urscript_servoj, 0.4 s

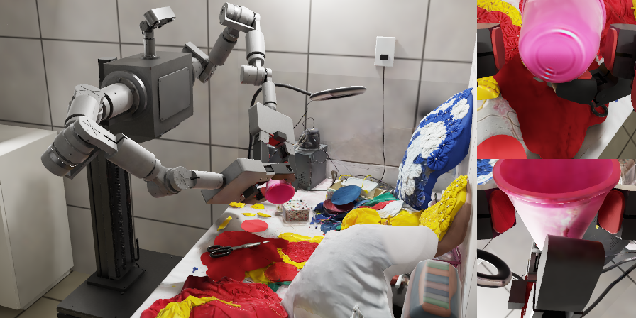R joints -21 28 153 102 30 25 -20, 516 -121 212, 36 87 -34, -72 3 -69, 61. L joints -55 103 -141 101 16 0 -29, 510 -115 210, 30 -71 -64, -60 -66 45, 106. Camera 939 -1679 890, -32 88 -34, 94 34 0
servoj([-0.3691, 0.4952, 2.6665, 1.7779, 0.5188, 0.4390, -0.3568]) # right
rq_move(109) # right
servoj([-0.9607, 1.7990, -2.4625, 1.7571, 0.2758, 0.0024, -0.5046]) # left
rq_move(0) # left

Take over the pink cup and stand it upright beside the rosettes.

rq_move(136) # right
servoj([-1.0905, 1.6064, -2.4914, 1.9437, 0.3527, 0.0493, -0.5657]) # left
